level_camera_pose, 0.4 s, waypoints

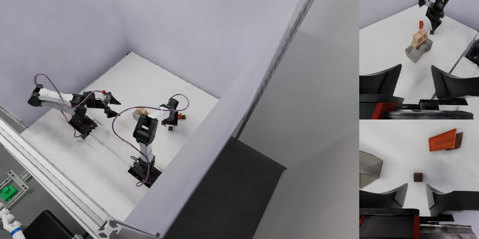R -69 1243 717, 1 95 32, 100 2 -7, 54. L -412 1144 788, 96 26 10, 11 -1 -99, 90. Camera 1301, 0 85 52, 100 0 0
R483811429501595532600502493054 L397786447596526510511499401090

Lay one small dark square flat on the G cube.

R483813429503595532600500490054 L397786447596526510511499401091
